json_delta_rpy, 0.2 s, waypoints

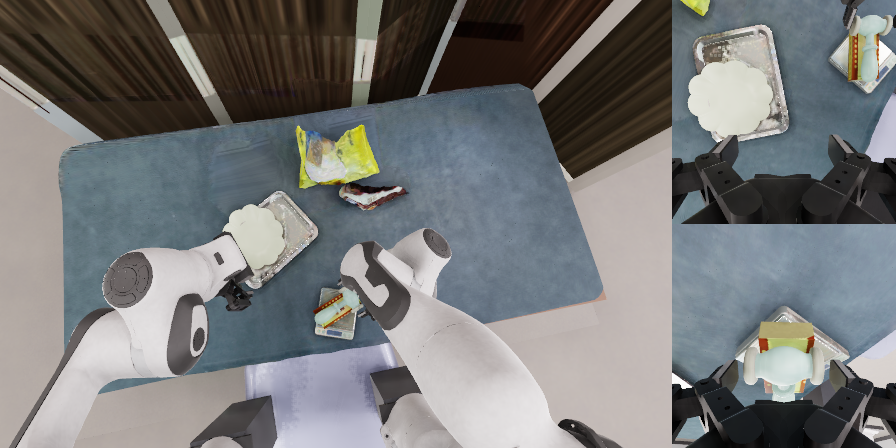R 337 -151 66, -19 51 -84, -93 -36 0, 85. L 429 86 228, 6 -18 -98, -94 -34 0, 85. Camera 322 -104 1009, 22 -5 -97, -20 -98 0

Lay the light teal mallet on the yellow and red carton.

{"right": {"position": {"x": -4.4, "y": -6.5, "z": 22.3}, "rotation": {"roll": 1.3, "pitch": 1.9, "yaw": 0.3}}, "left": {"position": {"x": 0.0, "y": 0.0, "z": 0.1}, "rotation": {"roll": 0.0, "pitch": -0.1, "yaw": 0.0}, "grip": 0.99}}
